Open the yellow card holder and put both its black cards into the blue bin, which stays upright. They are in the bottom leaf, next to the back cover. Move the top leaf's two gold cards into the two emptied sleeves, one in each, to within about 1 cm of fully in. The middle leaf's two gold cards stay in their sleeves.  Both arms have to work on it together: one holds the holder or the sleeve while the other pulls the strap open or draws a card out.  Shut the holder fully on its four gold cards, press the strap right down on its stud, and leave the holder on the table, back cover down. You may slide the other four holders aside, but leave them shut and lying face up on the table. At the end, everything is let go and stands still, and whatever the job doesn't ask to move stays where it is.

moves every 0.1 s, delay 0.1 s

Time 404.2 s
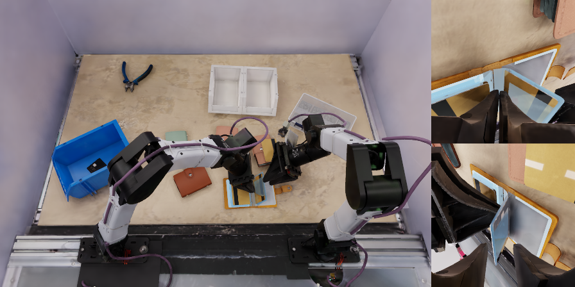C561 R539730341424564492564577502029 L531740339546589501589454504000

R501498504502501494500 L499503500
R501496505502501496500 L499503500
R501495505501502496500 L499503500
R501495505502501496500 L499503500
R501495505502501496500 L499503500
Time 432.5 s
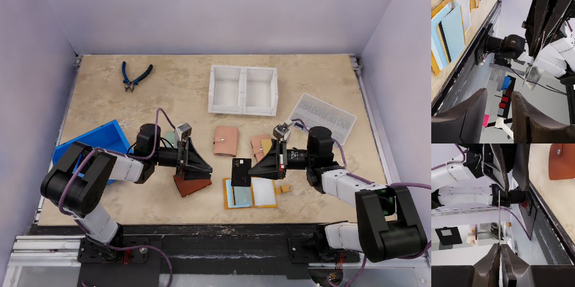C561 R523700337401509506509600499000 L498711342599515498515402512029

R491485503499505509500 L510456492512508487500
R495488503500505506500 L510466492510507491500
R497493502500504503500 L511471492509507493500
R497500501498504502500 L511473495509505494500
R498503501497503501500 L512473497509504494500
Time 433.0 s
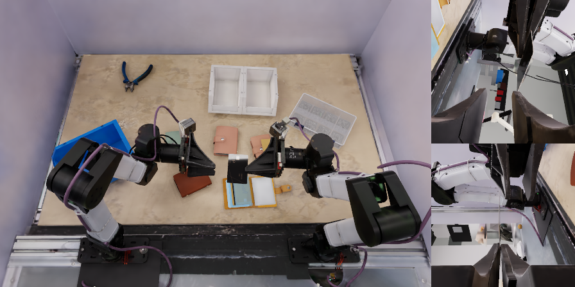C561 R520695337400500507500600501000 L500704341600506494506401509029

R498504501497503501500 L513473500510503495500
R498505502497503500500 L510473501510503494500
R498505502497503500500 L508474502511503494500
R499503502 L505475502510503494500
R500502501 L505475502510503494500
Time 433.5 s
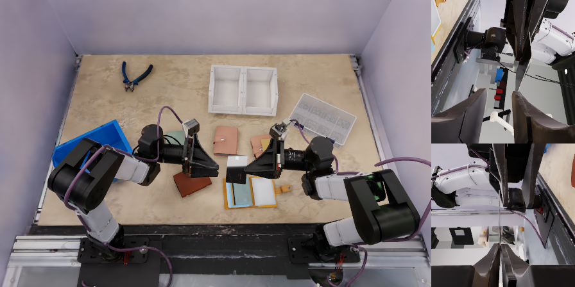C561 R520696337400499509499600499000 L503703340600506494506401510029

L505475502510503494500
L505475501510503494500
L504478500510503495500
L502484498507502496500
L500490497505502498500
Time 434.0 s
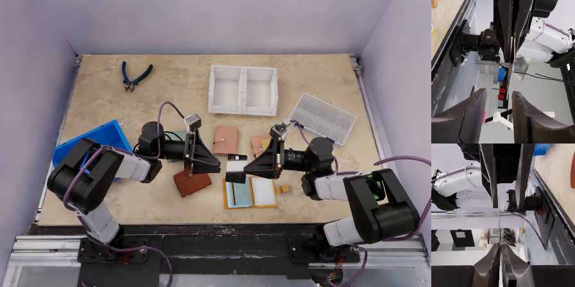C561 R520696338401499510499600498000 L504699341600502493503400504029

L499496497
hold
hold
L500502500
L500502500
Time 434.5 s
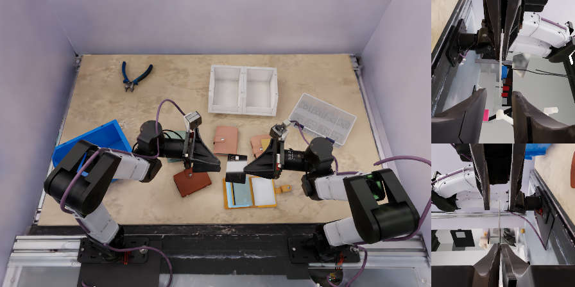C561 R520696338401499510499600498000 L504697340600501491501400500029

L500502501
hold
hold
hold
hold
